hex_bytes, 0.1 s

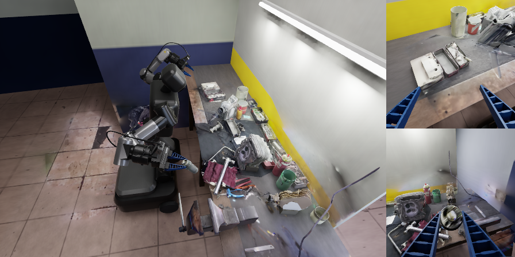R -42 716 511, 98 15 -11, -12 5 -99, 35. L -18 837 1594, 81 55 -19, -24 2 -97, 101. Camera 1060, 0 70 72, 100 0 0

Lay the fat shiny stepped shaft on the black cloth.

8037DB83381C7E180BFFF800800800800800800000
